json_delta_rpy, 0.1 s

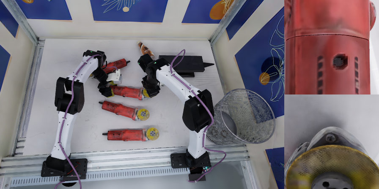R 359 -108 91, 2 2 -100, -91 -40 -2, 39. L 393 81 32, -36 -53 -77, -93 19 30, 77. Camera -18 23 925, 39 -10 -91, -6 -99 9

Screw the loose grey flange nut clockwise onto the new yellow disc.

{"right": {"position": {"x": -0.2, "y": 0.2, "z": 5.5}, "rotation": {"roll": 0.2, "pitch": -0.9, "yaw": 0.0}}, "left": {"position": {"x": 0.9, "y": -0.6, "z": 15.2}, "rotation": {"roll": -0.5, "pitch": -2.0, "yaw": 0.0}}}
